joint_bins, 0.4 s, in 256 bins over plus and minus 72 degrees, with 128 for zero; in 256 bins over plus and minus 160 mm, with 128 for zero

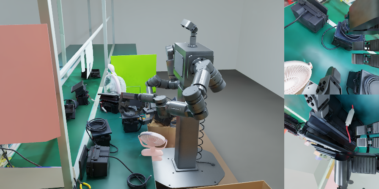R joints -100 95 -142 111 30 -64 44, 350 -33 85, 95 8 -30, 8 -100 -4, 81, tips -59 -48 147, -82 -139 145, -60 -161 144, -6 -90 64. L joints -142 -32 -13 114 -165 3 -62, 429 236 231, 0 9 -100, 88 -47 -4, 44, tips -58 83 128, -63 131 123, -41 159 128, -11 105 33. Camera 529 1772 906, -10 -93 -34, -99 11 0

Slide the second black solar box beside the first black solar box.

135 137 133 117 124 130 137 167 128 128 128 128 128 128 128 128 128 128 128 128 128 128 128 128 128 128 128 91 128 128 128 128 128 128 128 128 128 128 128 128
